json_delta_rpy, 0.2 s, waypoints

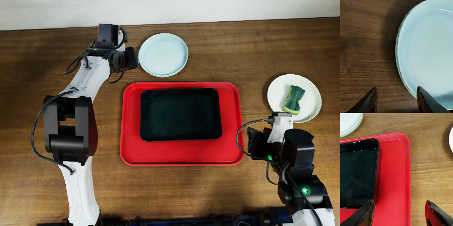R 252 -224 158, 77 13 -63, -2 -98 -22, 47. L 551 144 77, 48 -29 -83, 4 -93 35, 37. Camera 21 21 916, 37 0 -93, -4 -100 -2

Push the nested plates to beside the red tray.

{"right": {"grip": 0.52}, "left": {"position": {"x": 14.6, "y": -5.0, "z": 3.0}, "rotation": {"roll": -1.2, "pitch": -1.0, "yaw": -1.6}}}
